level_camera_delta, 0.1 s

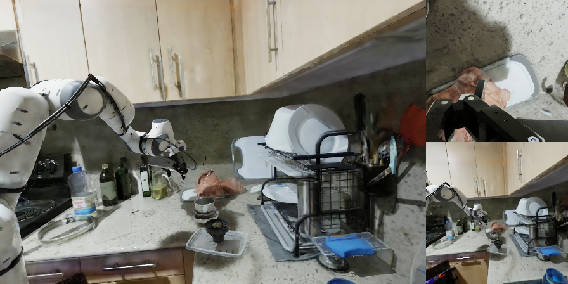R -219 303 1091, 6 90 42, -91 -13 40, 87. Camera 481, -1 11 99, 100 7 0

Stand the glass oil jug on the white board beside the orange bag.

R475494528507488498501
